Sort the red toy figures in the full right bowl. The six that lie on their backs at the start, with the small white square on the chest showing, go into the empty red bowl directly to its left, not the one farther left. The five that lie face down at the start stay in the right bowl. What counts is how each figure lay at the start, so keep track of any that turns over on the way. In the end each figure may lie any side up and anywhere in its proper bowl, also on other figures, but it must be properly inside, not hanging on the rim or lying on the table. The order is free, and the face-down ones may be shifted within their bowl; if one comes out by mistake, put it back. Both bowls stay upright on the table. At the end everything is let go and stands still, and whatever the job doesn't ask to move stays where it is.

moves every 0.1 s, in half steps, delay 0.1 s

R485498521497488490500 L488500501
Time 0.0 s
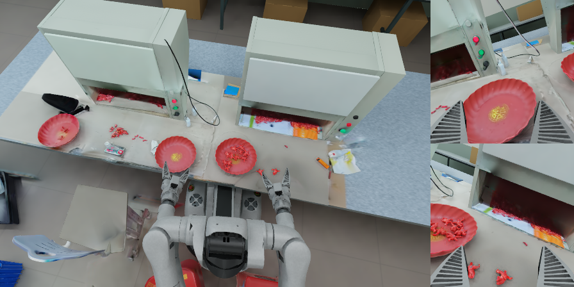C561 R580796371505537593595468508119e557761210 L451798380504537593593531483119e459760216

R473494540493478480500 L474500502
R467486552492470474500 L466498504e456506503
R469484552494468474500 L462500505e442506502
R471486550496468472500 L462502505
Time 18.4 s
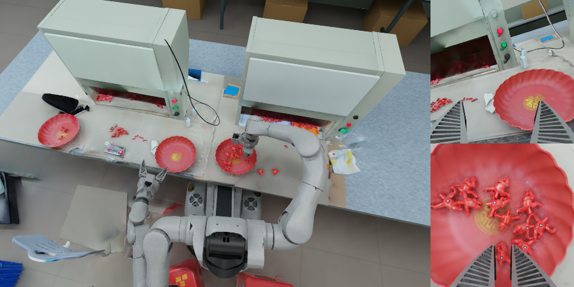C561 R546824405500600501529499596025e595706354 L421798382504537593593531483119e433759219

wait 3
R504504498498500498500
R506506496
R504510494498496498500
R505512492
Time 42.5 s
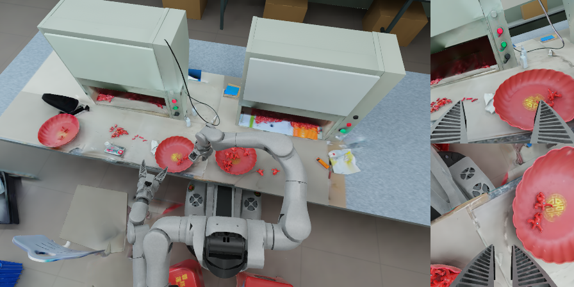C561 R485812398490599513424484563027e571717360 L421798382504537593593531483119e433759219

R570500521496508496500
R571504517494508496500
R573504517494510496500
R573506515496510496500e536480494
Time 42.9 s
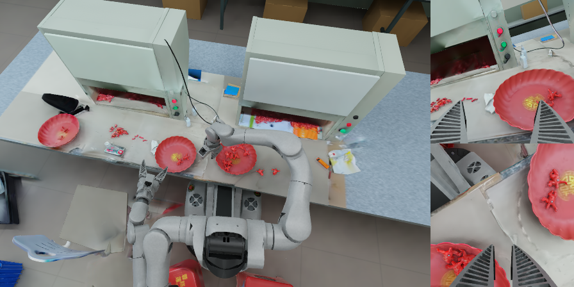C561 R496812401493599510427488567027e578714359 L421798382504537593593531483119e433759219

R571506515496508494500e532478492
R568502522496508496500
R569504519496508496500
R571508517496508496500
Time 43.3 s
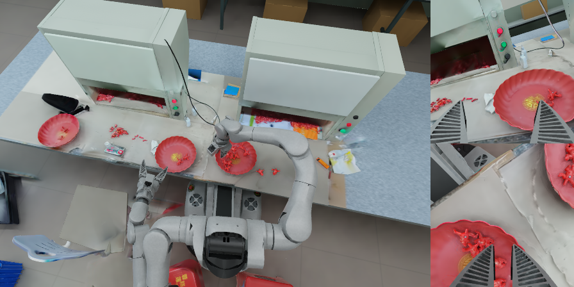C561 R512815404497600507431493572027e586712358 L421798382504537593593531483119e433759219

R571508519496508496500
R574508521496508496500e525484490
R573508519496508496500e523480490
R566502524498506496500
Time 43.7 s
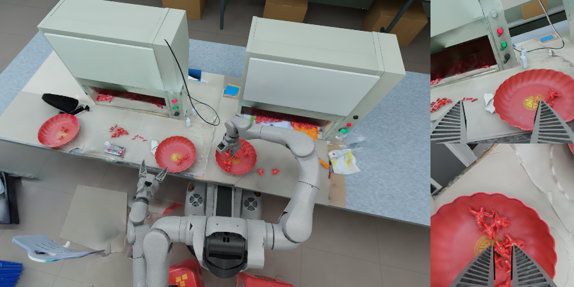C561 R525817406500600503434498575027e591712356 L421798382504537593593531483119e433759219

R566506522498506496500
R543504513
R539506511
R543508511500502500500e516486493
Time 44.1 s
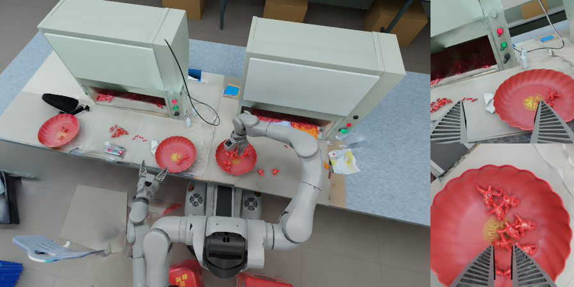C561 R535819409502600501436500577027e595711355 L421798382504537593593531483119e433759219

R545510511e514484493
R521496515
R517500511
R519506509
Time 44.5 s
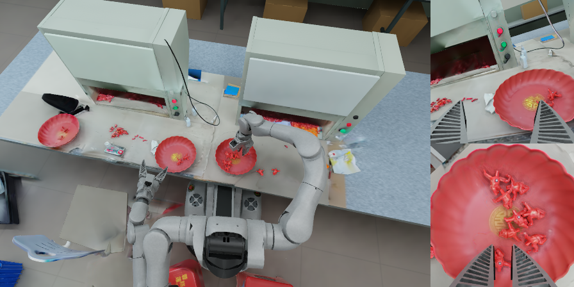C561 R541821410502600501437501577027e597710353 L421798382504537593593531483119e433759219

R521508509
R516508507e498488500
R514508505e496486500
R507498510
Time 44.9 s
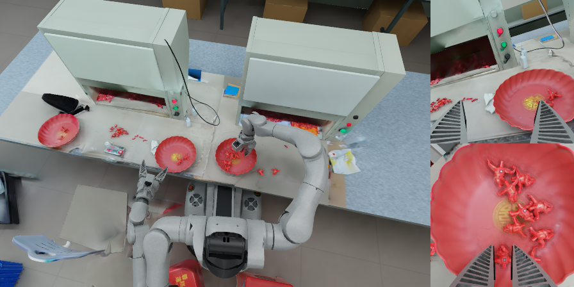C561 R545823410502600500437501578027e599709353 L421798382504537593593531483119e433759219

R507500510
R509502507
R511504507
R508504505
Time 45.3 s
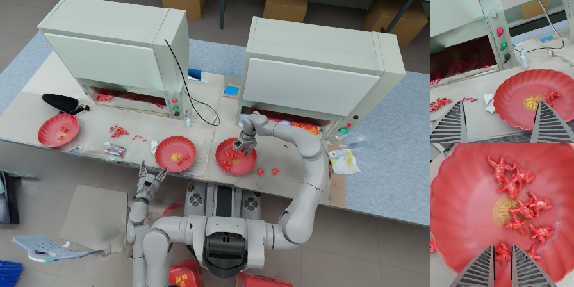C561 R547823411502600501437501578027e599708353 L421798382504537593593531483119e433759219

R504502504e494492502
R502502504e492490503
R498494506
R498494506
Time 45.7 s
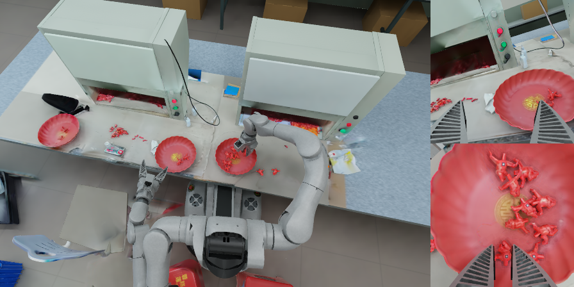C561 R548824411502600501437501578027e599708353 L421798382504537593593531483119e433759219

R498496504
R498498504
hold
hold
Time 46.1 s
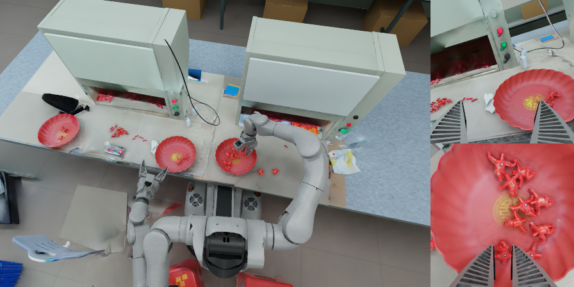C561 R547823411502600501437500578027e598707353 L421798382504537593593531483119e433759219

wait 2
R500504500500502498500
R502508500
R502512500
R502516498
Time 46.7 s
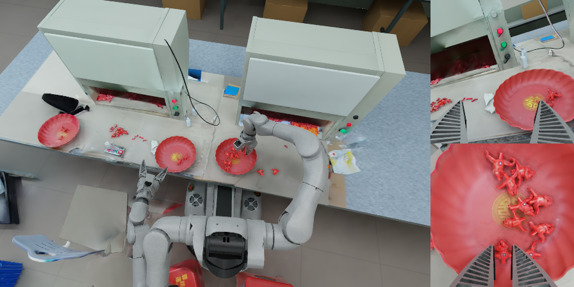C561 R547824412502600501437500578027e598707353 L421798382504537593593531483119e433759219

R504518496
R504514498
R504514498
R504514500
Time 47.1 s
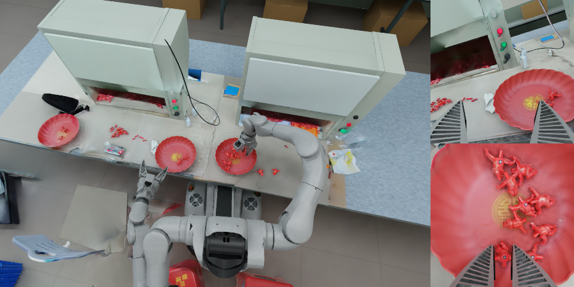C561 R547826412502600501438500578027e598708353 L421798382504537593593531483119e433759219

R504516498
R502516498
R502516498
R504516500
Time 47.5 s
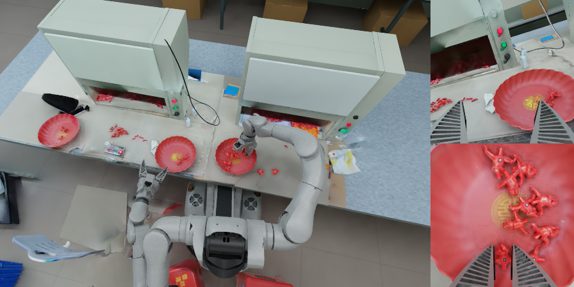C561 R547828411502600501438500578027e597710353 L421798382504537593593531483119e433759219

R504518500
R504516498e492500503
R504512498e494498502
hold
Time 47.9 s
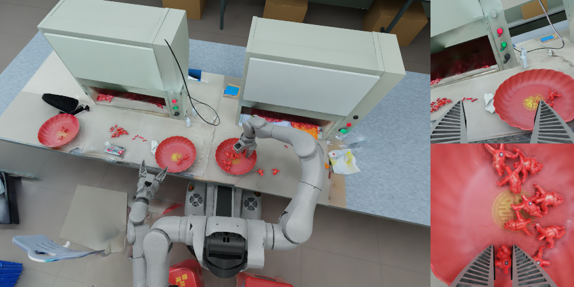C561 R548831411503600501438501578027e597710354 L421798382504537593593531483119e433759219

hold
hold
hold
R498498500500500500472
R498498500500500500472
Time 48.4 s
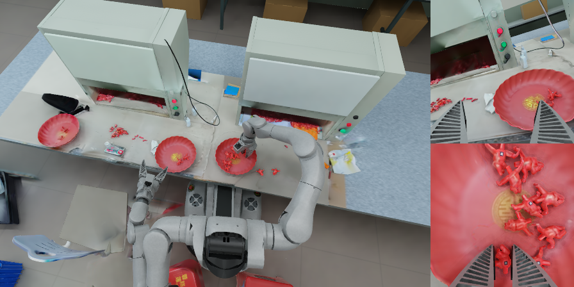C561 R548831411503600501438501578024e597710354 L421798382504537593593531483119e433759219

R498498500500500500479
R498498500500500500479
R500486500500500500479
R500474500
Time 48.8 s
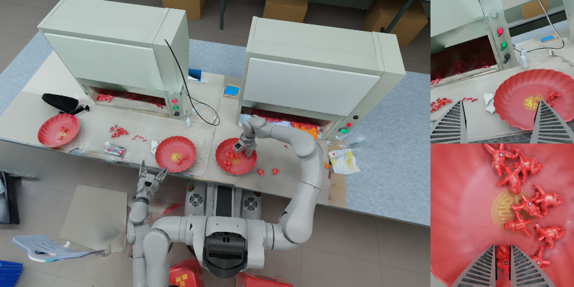C561 R548830412503600501438501578021e597709354 L421798382504537593593531483119e433759219

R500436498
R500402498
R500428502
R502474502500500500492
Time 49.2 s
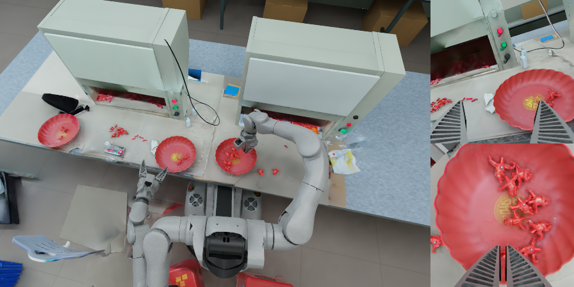C561 R547818412503600501438501578004e598704352 L421798382504537593593531483119e433759219

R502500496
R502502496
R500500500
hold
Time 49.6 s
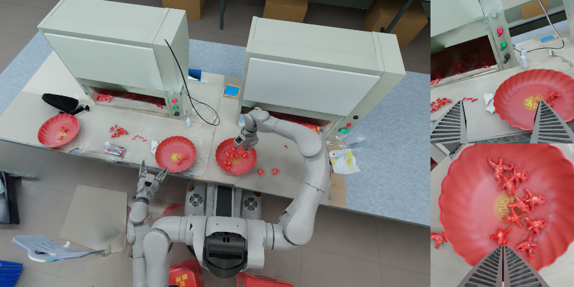C561 R548816412503600501438501578000e598702352 L421798382504537593593531483119e433759219

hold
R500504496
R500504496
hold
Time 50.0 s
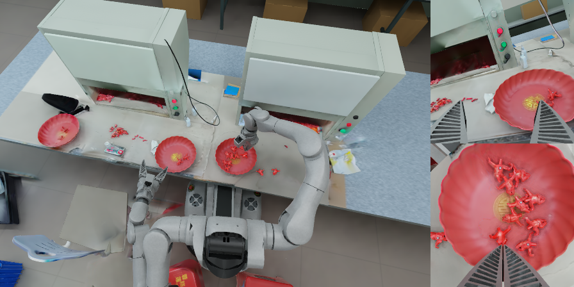C561 R548816412503600501438501578000e597702352 L421798382504537593593531483119e433759219

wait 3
R500510500503490492520
R502516500507482485520
R502518498507480485515
R504512502505484488513
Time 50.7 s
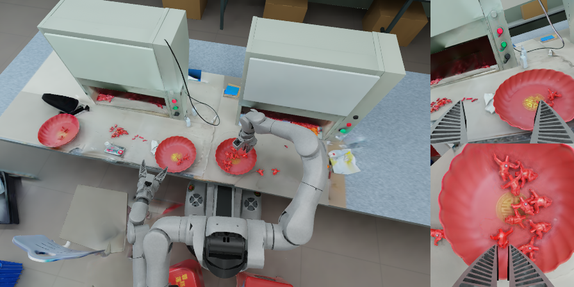C561 R547818411509599504431504572017e595702353 L421798382504537593593531483119e433759219

R504510504503488490511
R504510504503490490507
R504512504503490490500e476488506
R506514502503490490500e476488506
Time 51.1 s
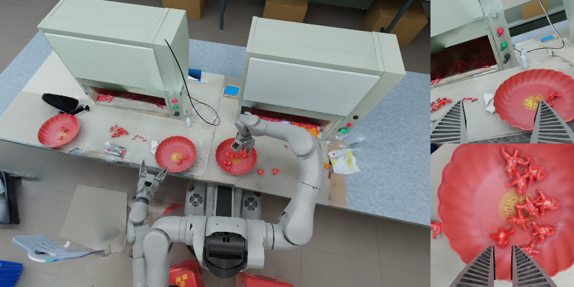C561 R548821411516599506426508567027e591701354 L421798382504537593593531483119e433759219

R500506504504490494500
R502500506502494496500
R504498504
R504498506
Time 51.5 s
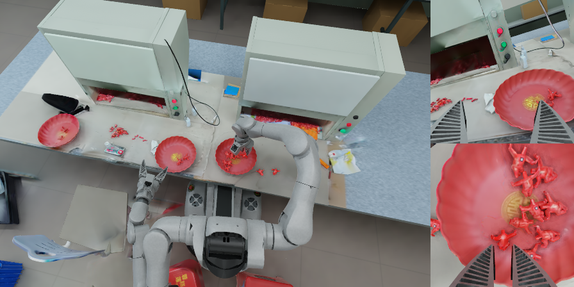C561 R548822412518598508424509564027e588700355 L421798382504537593593531483119e433759219

R504500504
R506500504
R504500502
hold
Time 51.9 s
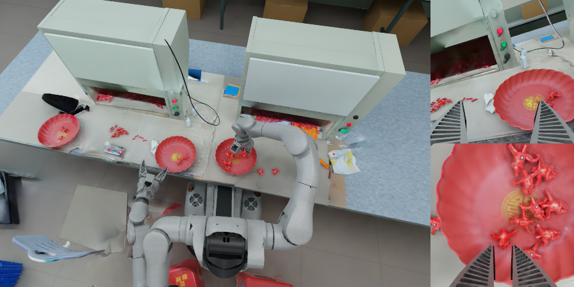C561 R548822412519598508424509564027e588700355 L421798382504537593593531483119e433759219

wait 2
R502504502506502498500
R504508502510502497500
R502508502512502495500
R500506504508502495500
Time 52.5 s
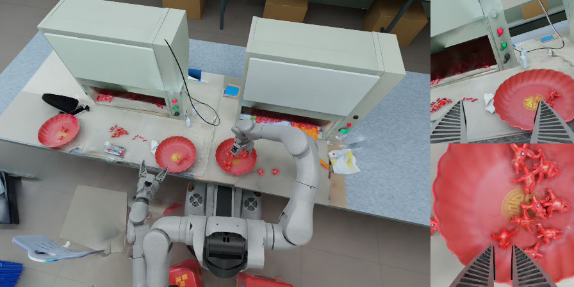C561 R549823412521597513425507565027e588699355 L421798382504537593593531483119e433759219

R500506502508502495500
R500510502510502495500
R502510502512502495500
R500508502510500495500
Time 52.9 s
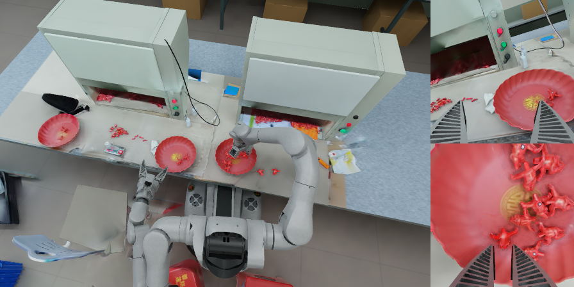C561 R549825412524596518426506567027e586699355 L421798382504537593593531483119e433759219

R500508502
R500508504
R502510504
R502514502
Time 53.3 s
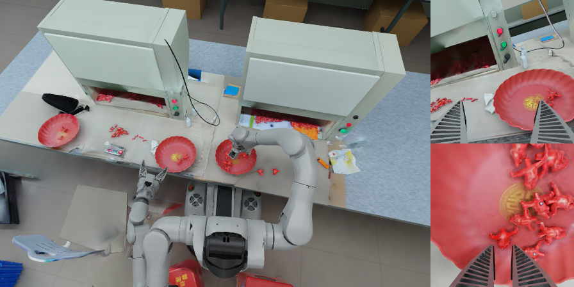C561 R550826413526594521426505567027e585699355 L421798382504537593593531483119e433759219

R500514502
R500510500
R500510502
R500512502
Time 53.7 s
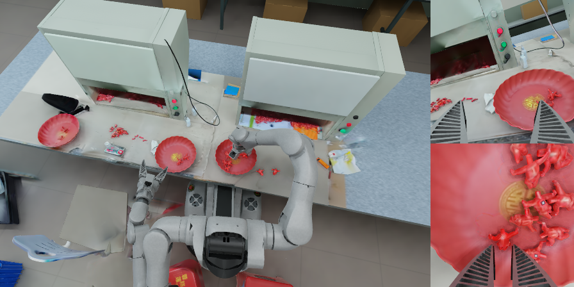C561 R550828413526594521426505567027e585700356 L421798382504537593593531483119e433759219

R500514502
R500510500
R498506498
R498504498
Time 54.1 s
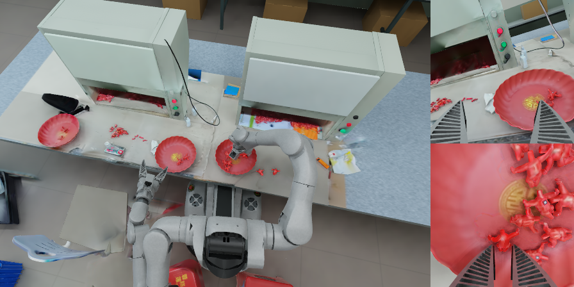C561 R550829414526594521426505567027e585701356 L421798382504537593593531483119e433759219

hold
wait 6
R498488498
R494476494
R485474485495500508500
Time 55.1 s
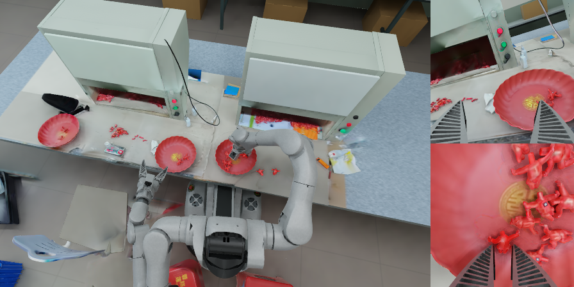C561 R550828413525594521426505567027e586700356 L421798382504537593593531483119e433759219

R481478479489498513500
R485484479489498513500
R491488493495500508500
R491492493493498511485
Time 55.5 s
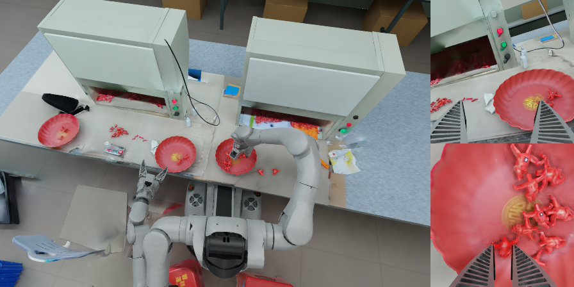C561 R547826409519597515424504565027e589699354 L421798382504537593593531483119e433759219

R487494489491496513485
R489496491491498513492
R491496493493498511500
R493498492493498509500
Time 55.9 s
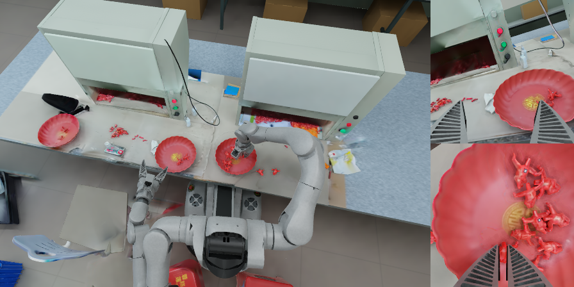C561 R546826407511599510422502563011e593700353 L421798382504537593593531483119e433759219

R493502492489498511500
R491504493487498515500
R493506492487498515500
R498502496493500509500
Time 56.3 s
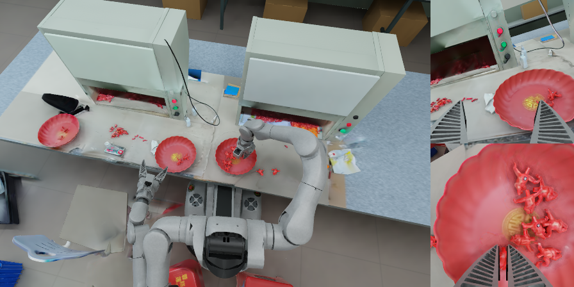C561 R544826406503600503421500561011e596702353 L421798382504537593593531483119e433759219

hold
R498498498
R496496498
R496496500
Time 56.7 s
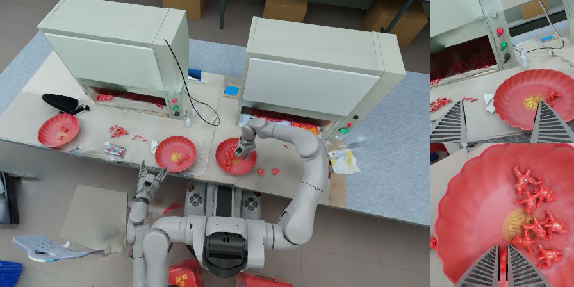C561 R544827406500600501421500561011e598704352 L421798382504537593593531483119e433759219

hold
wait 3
R500504500
R500510500
R500512500
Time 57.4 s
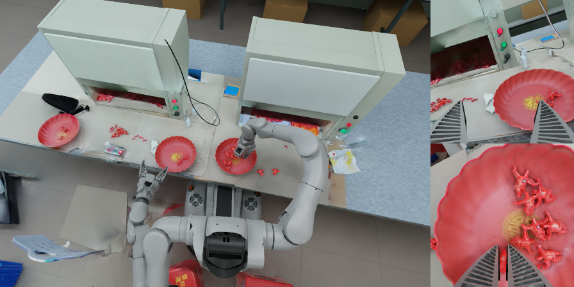C561 R544827406500600501421500562011e598704352 L421798382504537593593531483119e433759219

R500510502
R502510504
R502512504
R502514504
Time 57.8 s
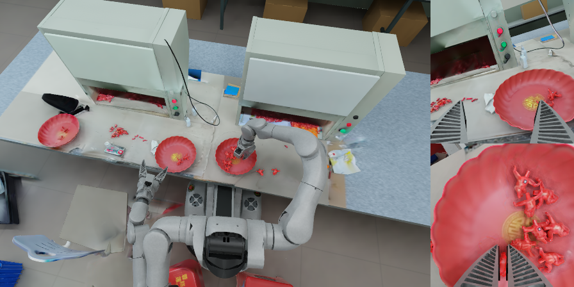C561 R544829405500600500421500562011e598705353 L421798382504537593593531483119e433759219

R504510504
R504508504
R504510504
R504508504
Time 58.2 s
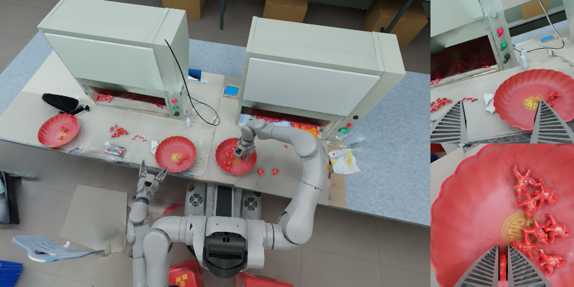C561 R544830405500600500421500562011e597706353 L421798382504537593593531483119e433759219

R504504504
R504502504
R504502504
R502502504
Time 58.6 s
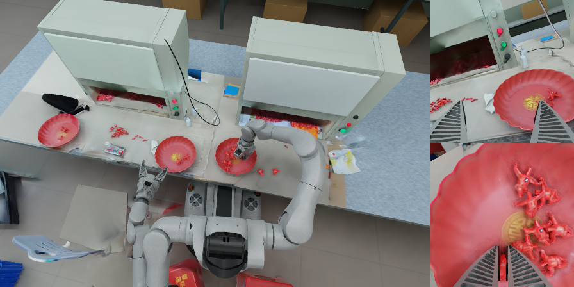C561 R544831406500600501421500562011e597707353 L421798382504537593593531483119e433759219

hold
hold
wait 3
R502500502
R502500502500498500495
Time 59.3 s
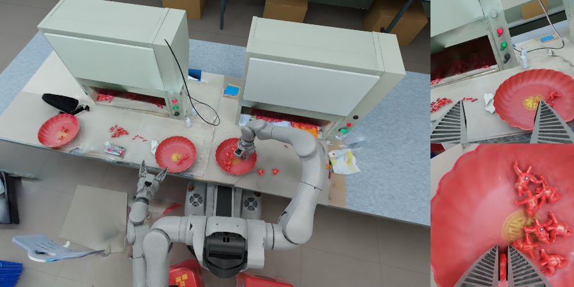C561 R544831406500600501421500562011e597707353 L421798382504537593593531483119e433759219

R500500500500498500495
R500500498500500500495
R500500498500500500495
R500500498500500500495
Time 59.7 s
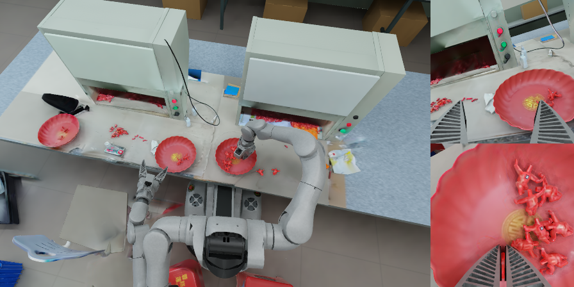C561 R544831406500600501421500561006e597707353 L421798382504537593593531483119e433759219

R500500498500500500495
R500500498500500500508
hold
hold
hold
